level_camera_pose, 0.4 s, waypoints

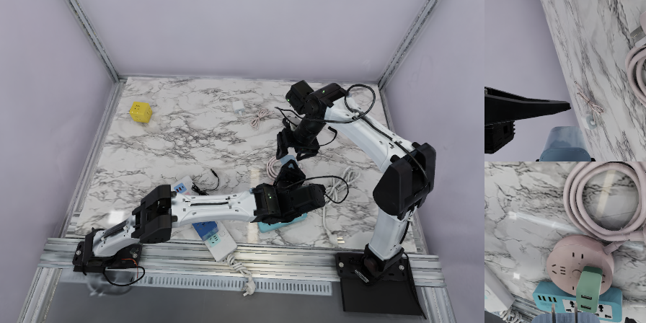R 134 711 396, -30 94 -13, 94 32 10, 65. L 137 713 362, 23 38 89, -28 91 -32, 26. Camera 872, -1 88 47, 100 1 0
R533678349470594487594532510065 L534678340523538589472591468026

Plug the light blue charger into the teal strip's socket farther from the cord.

R536669353464593500592536512065 L535678339526543586477590462000
